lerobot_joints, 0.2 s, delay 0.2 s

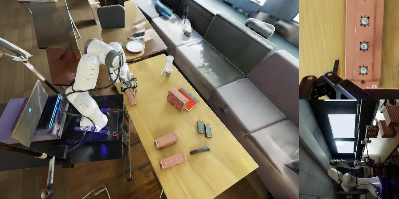R joints 42 36 11 -134 -43 154 -15, 251 345 30, 6 -24 -97, -96 -28 1, 89. Camera 379 -481 1173, 6 53 -84, 100 -10 1
{"j1.pos": 41.9, "j2.pos": 36.0, "j3.pos": 11.0, "j4.pos": -134.1, "j5.pos": -43.2, "j6.pos": 153.6, "j7.pos": -14.9, "grip.pos": 100}

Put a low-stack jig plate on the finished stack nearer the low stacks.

{"j1.pos": 42.8, "j2.pos": 38.4, "j3.pos": 9.7, "j4.pos": -132.9, "j5.pos": -44.0, "j6.pos": 155.5, "j7.pos": -13.9, "grip.pos": 100}
